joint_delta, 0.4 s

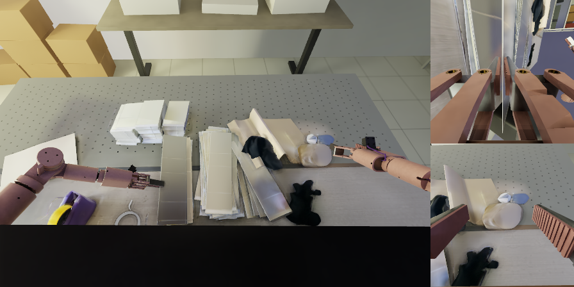R joints -123 86 132 -139 43 68 -6, 447 -446 209, 73 3 -69, 1 -100 -3, 81. L joints -80 -89 93 -92 -69 68 -2, 354 206 83, 8 -84 -53, 4 -53 85, 5. Torso joints 298. Base. Head 0 57. Camera 63 0 808, 55 0 -84, 0 -100 0

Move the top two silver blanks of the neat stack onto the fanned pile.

L413464552577515498490495 B500500502
